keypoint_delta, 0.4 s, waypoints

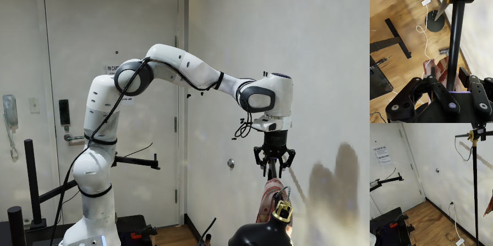R 304 504 1173, -1 100 0, 98 1 -19, 49. Camera 850, 0 26 96, 100 0 0

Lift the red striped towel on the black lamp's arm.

R500468503497500497506499496
